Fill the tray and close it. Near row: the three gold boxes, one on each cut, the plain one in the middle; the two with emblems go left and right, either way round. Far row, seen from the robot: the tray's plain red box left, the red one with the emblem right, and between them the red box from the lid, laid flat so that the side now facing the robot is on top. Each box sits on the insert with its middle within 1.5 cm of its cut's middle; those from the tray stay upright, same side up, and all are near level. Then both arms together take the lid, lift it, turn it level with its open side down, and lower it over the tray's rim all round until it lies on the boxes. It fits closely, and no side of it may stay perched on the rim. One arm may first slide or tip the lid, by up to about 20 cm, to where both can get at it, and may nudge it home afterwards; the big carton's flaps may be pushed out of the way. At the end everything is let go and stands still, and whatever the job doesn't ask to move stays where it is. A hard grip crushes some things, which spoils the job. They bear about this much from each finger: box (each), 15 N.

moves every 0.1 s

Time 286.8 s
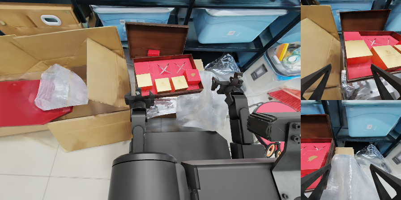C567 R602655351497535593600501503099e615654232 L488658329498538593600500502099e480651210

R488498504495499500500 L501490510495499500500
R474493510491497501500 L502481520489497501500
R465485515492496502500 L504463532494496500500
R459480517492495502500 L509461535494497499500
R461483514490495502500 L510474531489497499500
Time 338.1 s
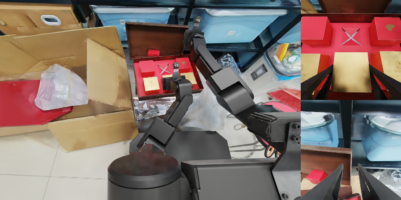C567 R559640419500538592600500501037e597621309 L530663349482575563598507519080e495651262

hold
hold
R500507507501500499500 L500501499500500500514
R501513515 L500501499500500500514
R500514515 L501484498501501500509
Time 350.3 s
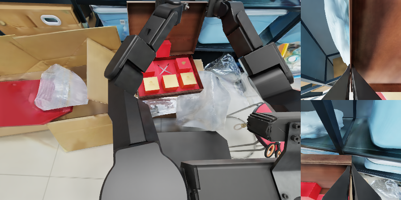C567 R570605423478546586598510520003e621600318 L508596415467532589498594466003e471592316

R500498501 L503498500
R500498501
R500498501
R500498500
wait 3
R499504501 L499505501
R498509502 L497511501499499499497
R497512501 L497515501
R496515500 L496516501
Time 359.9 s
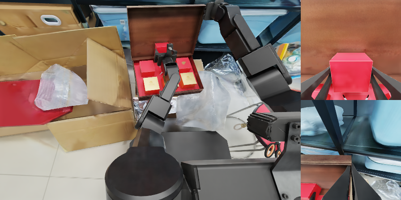C567 R569609424478546586598509520003e620601318 L519648394480515597598507519080e493641282

hold
hold
hold
L500500500500500500508
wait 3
L500498500
L500496501
L503490488
L506485474
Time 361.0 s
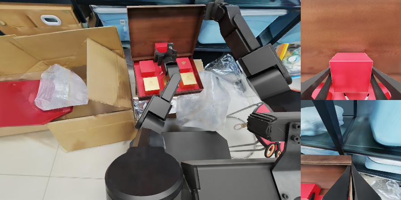C567 R569609424478546586598509520003e620601318 L520646392479516596598508520080e493641282

L508486471496501498500
L505497473488500497500e487503494
L501495485486499497500e487495506
L502492493485501497500
L501488500485500497500
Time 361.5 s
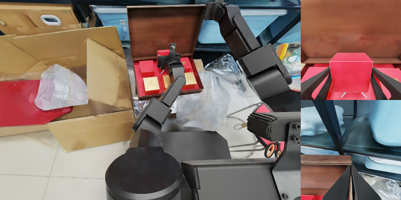C567 R569609424478546586598509520003e620601318 L523648383479544587598508519080e490641282

L500485502486499497500
L500490500485499497500
L500493499484499497500
L500494500484499497500
L500495501484499497500
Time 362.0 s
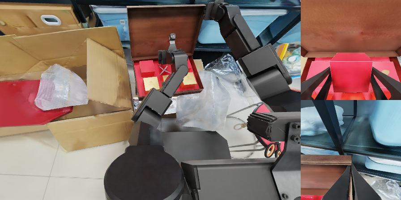C567 R569609424478546586598509520003e620601318 L524647381481570569598508519080e490635290

L501500500483499497500
L499503499482498497500
L501504499481498496500e500481520
L504503499481499495500e501480521
L503501500482499497500
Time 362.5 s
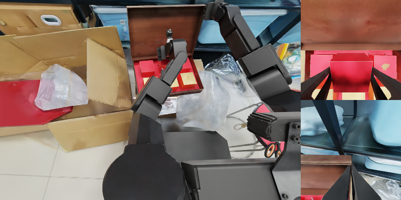C567 R569609424478546586598509520003e620601318 L526650378490592539598503518080e489626300

L503505498482499497500
L482506506487500507500
L480515504486497503500e494470517
L492527497490498500500e502491505
L493525499497500503500
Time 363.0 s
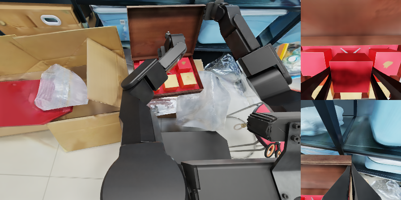C567 R569609424478546586598509520003e620601318 L525656379490598519598507518080e483608312

L496519499
L500519496
L501519494497500499500e500500500
L504519492497500498500e500498501
L499512496
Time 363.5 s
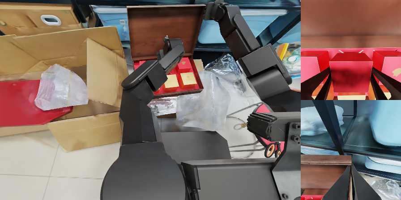C567 R569609424478546586598509520003e620601318 L525662378490598518598507518080e484608312

L500508498
L498509499
L499511497
L501509496e499495502
L502508495e499495503
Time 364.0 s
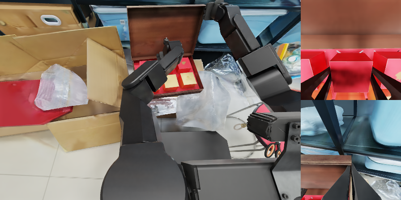C567 R569609424478546586598509520003e620601318 L525666378492598517598505518080e484608312

L497502499
L495498503
L495499502
L495499502
L495499501
L496499501
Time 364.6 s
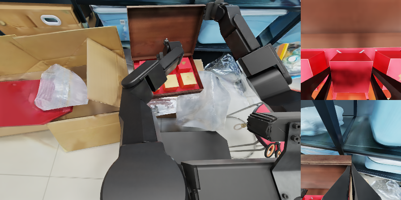C567 R569609424478546586598509520003e620601318 L524666378491598517598506518080e484607313

hold
hold
hold
hold
L500500500500500500514
L500500500500500500514
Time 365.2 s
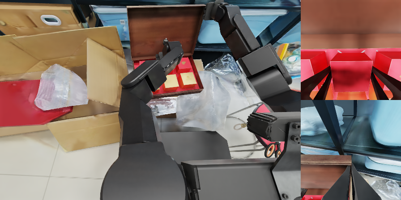C567 R569609424478546586598509520003e620601318 L524666378491598517598506518088e484607313

L500500500500500500510
hold
hold
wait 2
L501482499
L502464498
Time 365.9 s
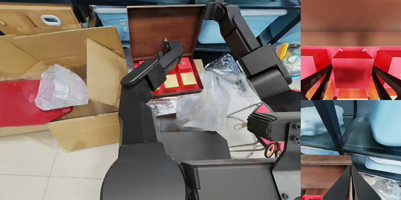C567 R569609424478546586598509520003e620601318 L523663377490598515598507520093e482605313

L498449503507502501495
L494447503512503501495
L486456497514504501495e465473503
L480460496517504502495e462473500
L476457497519504504495
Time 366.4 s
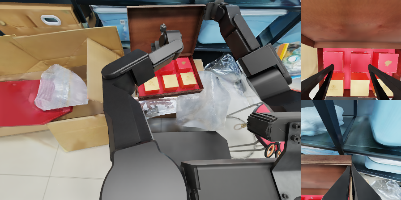C567 R569609424478546586598509520003e620601318 L514640378484592537597508521085e468593314

L481458496518504502495
L483462495517505502495
L479460498518504502495
L474459503517503502495e469481490
L471460508517503502495e469483488
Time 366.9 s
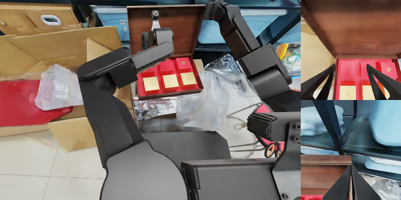C567 R569609424478546586598509520003e620601318 L501620380481573565598508520076e453587309

L469461514516503502495
L468467517514502501495
L466468521513500500495
L464470523513500500495
L462473524512500500495
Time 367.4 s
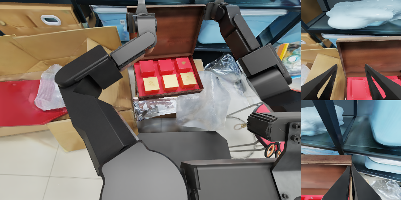C567 R569609424478546586598509520003e620601318 L485599390481550585598509516067e442583302

L457477524511498500495
L471493513505497499495
L487507503499498498495
L501513499497500499495
L502511498498500498495
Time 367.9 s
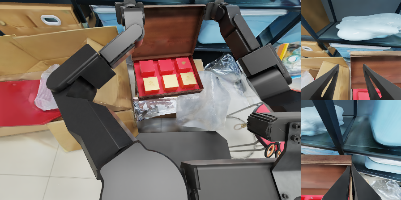C567 R569609424478546586598509520003e620601318 L476593394479542588598509519058e437582299

L502510499498500499495e502510499
L502510499498500499495
L502507500499500499495
L503502500500500499495
L503499501500500499495
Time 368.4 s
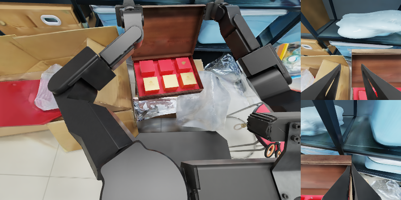C567 R569609424478546586598509520003e620601318 L475595394479544587598508520050e437584298

L504501500499501499495
L504501500500501500495
L503502500500501500495
L502502500500500500495
L502500500500500500495
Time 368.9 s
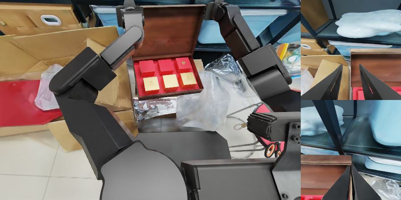C567 R569609424478546586598509520003e620601318 L476596394480544587598508519041e438585298

L501499500500500500495
hold
L499498500
hold
L499498500
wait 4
L498506507
L496512513
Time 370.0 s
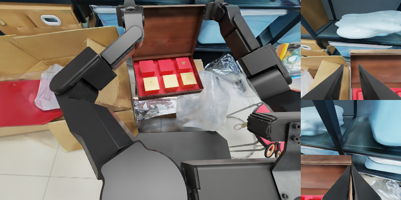C567 R569609424478546586598509520003e620601318 L475596396479542588598508519037e438585298

L496514510
L498516508
L500514510
L500510508
L501509507
